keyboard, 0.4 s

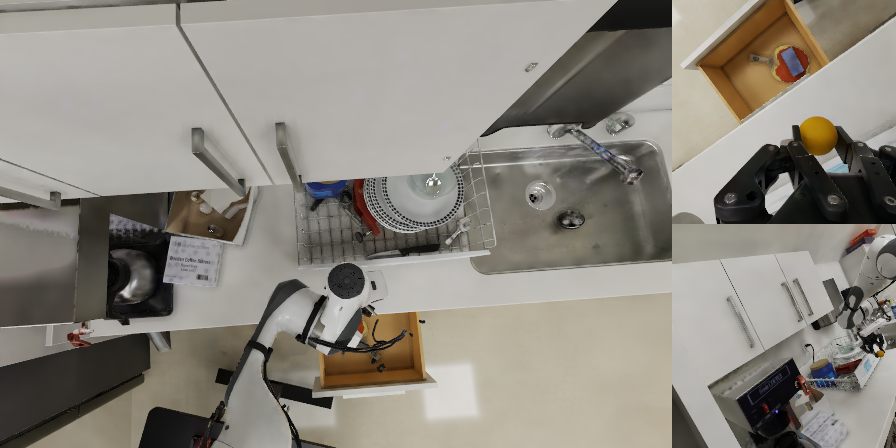R 44 1004 -50, 6 98 -17, -84 14 52, 40. Camera 1167, 1 99 16, 100 -1 0

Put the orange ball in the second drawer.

> a6 f16 s47 k1 e7 j1 x1
